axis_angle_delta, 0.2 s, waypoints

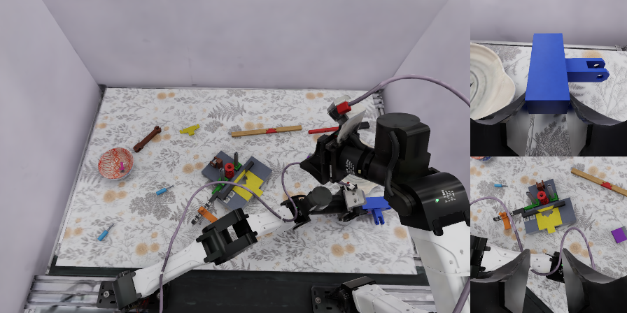R 273 -145 367, 59 62 -53, 62 -76 -19, 36. L 271 -386 47, 9 -100 -1, -100 -9 -1, 36. Camera -5 10 909, 46 2 -89, 2 -100 0

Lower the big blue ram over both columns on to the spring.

right rotation: -0.33 0.94 0.03 0.1; gripper: 3.5
left position: 0.8 0.7 3.2; rotation: 0.27 0.88 0.40 1.8; gripper: 0.0
